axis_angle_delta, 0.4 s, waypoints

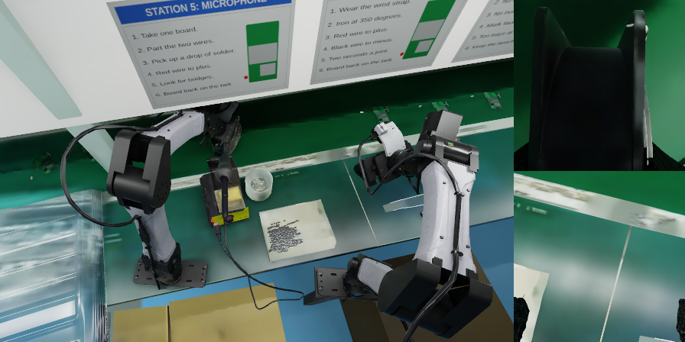R 274 -274 199, 46 27 -84, 49 -87 -1, 94. L 446 141 71, 45 -18 -87, -39 -92 -1, 41. Camera -102 6 824, 47 3 -88, 6 -100 0

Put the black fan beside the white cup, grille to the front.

right position: 0.0 0.0 0.0; rotation: -0.76 -0.46 0.46 0.1; gripper: 9.4
left position: -0.4 0.2 4.9; rotation: 0.06 1.00 -0.01 0.8; gripper: 3.4
